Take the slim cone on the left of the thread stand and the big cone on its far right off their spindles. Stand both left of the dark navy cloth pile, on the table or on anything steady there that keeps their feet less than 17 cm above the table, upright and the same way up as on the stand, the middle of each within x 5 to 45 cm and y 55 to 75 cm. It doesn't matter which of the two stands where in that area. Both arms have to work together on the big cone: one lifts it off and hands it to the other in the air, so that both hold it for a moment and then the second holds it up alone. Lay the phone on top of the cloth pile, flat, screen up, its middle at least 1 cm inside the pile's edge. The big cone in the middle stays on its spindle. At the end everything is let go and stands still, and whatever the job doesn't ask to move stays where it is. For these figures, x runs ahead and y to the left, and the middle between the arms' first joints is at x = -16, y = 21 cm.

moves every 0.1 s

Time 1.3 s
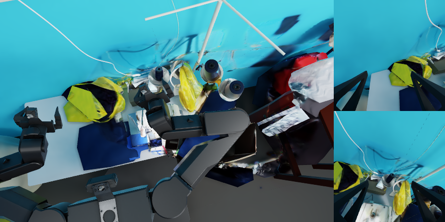C576 R487685326480538590590471532099e568676285 L379687302480540590595531507099e324676231

R510503499500501502500 L507503503500502499500
R520506498500502504500 L514505506500504499500
R537514495500505506500 L528512512500507498500
R545517493500506507500e538513456 L539515517500510496500e517501535
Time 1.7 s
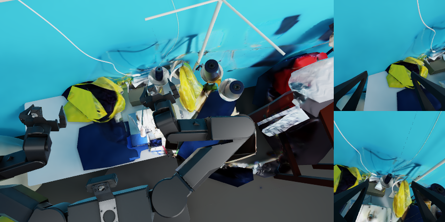C576 R495687326480534592593476529099e575679277 L386689305487538591596528502099e326678237

R552520490499506507500e542512443 L550521522500512496500e522506544
R555517489502506508500 L554524523499513497500
R558521488502508507500 L559523527500515495500
R558521488502508506500 L558528526498514495500
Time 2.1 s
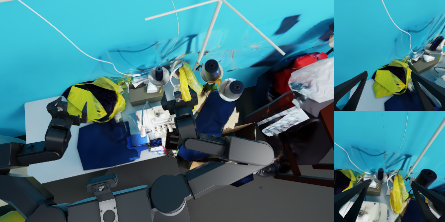C576 R515694324482527594597488522099e590680252 L407698314507538592596523483099e335685252

R555520487503507505500 L555523527500513494500
R559520487504509503500 L557524527500514494500
R557524487503510502500 L555524527500513494500
R559530489502511501500 L554524527499512495500
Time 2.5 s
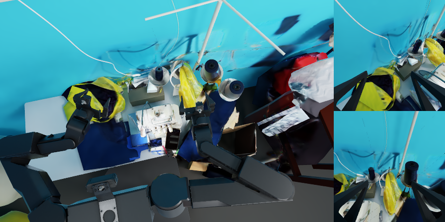C576 R534699319488515598599493513099e594669228 L430707324529536589592516463099e346698264

R559534488503511499500 L554523528500512494500
R560535486504512498500 L554523529500512494500
R558539484504512497500 L553526529499511495500
R556539483506512496500 L553524530499511495500
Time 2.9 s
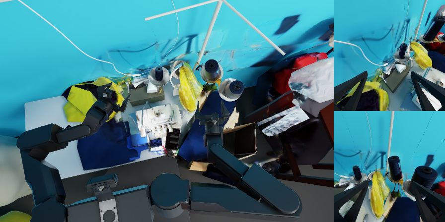C576 R553708314500501600600492500099e594663220 L453715333549531581583510446099e358708271

R555541482506513494500 L552524529499511495500
R555541481506513494500 L549524529499511495500
R548537483505511495500 L540521525499508496500
R543532486504510495500 L531517523499505498500
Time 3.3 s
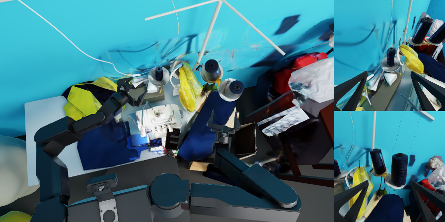C576 R572720306515489598598486484099e594665222 L471722342564527572574505433099e370713277

R530523492504507496500 L522513516499504499500
R523517496504505497500 L516510512499503499500
R514509499502503499500 L508507506
R507506501 L504504502
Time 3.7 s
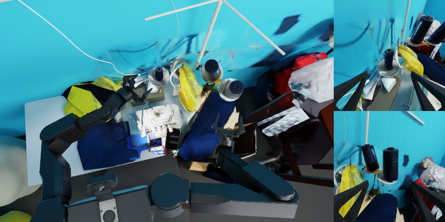C576 R579726304519484597596484478099e594668226 L476725346567527570572504430099e375714279

R503501501 L504502499
R502501501 L504502498
R502501501 L504502498
R502501501 L504502498
R502501500 L504501499
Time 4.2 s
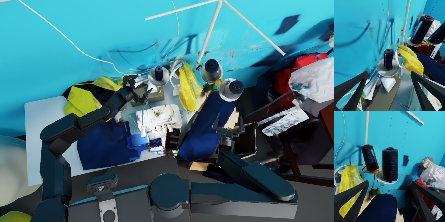C576 R579726304520483597596484477099e595668226 L476725346567527569571503430099e375714279

L503501499
hold
hold
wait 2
R504501513 L506504508501500500481
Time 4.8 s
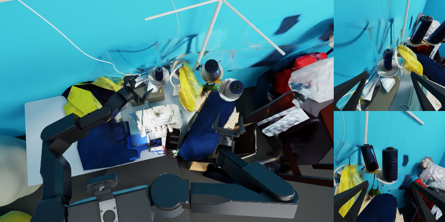C576 R580726305520484597596484477099e595669226 L477725346567527569571503430095e377714279

R507503526498500500500 L512508516501500501481
R511501542 L520515525500499502490
R512497550501500499500 L524518531
R513495547 L521516531500499503486
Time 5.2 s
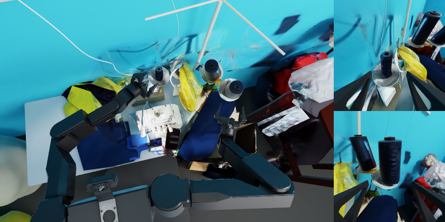C576 R584729319521489597596484477099e594672232 L486731354568527568570503429076e387714282

R510493540 L516515530500498503486
R510491534 L512509528501498502492
R509490534 L513506527
R507490532 L513505523
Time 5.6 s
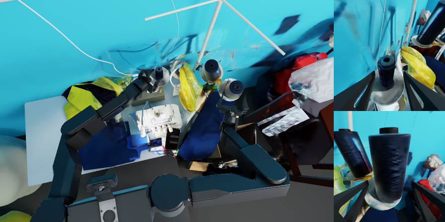C576 R587728333521489597596484477099e594675239 L493736363567527569571504429064e398713285

R507490530 L513504522
R504492518 L505501515
R503493508 L498499509
R500495501501499499460 L496496504501499501460
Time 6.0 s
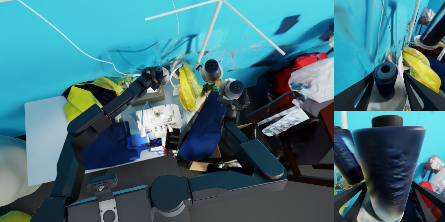C576 R589727338521488597596484477092e593676242 L496737366567528569571504430058e405711286

R499496501501499499460 L496496504501500501460
R500496501501500499460 L496496503501500501460
R500496501501500499460 L497496502501500501464
R500496501501500500460 L499496501501500500464
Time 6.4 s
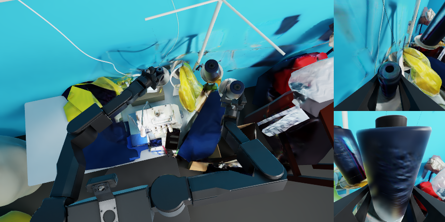C576 R589727339521488597596483477071e593676242 L496737367566528569571505430037e405711286

R500497500500500500460 L499498501501500500464
R500497500
R499498500
hold
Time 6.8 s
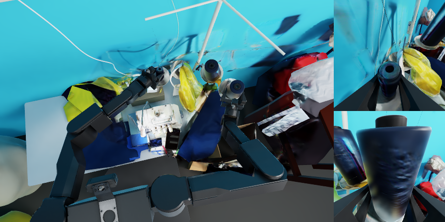C576 R588727339521489597596484478071e593676242 L496736367566528569571505430037e405711286

hold
R498491498 L500487501
R496483497 L501475500
R494471494 L503458499
R494463493 L504448498
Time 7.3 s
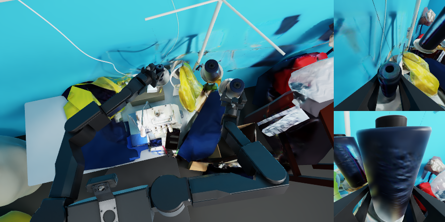C576 R587723339520490597596482478071e594675239 L496730367566529570571506430037e404707287

R492458492 L504444497
R490458492 L503444497
R489458492 L487455490
R489458492 L472465484500499498490
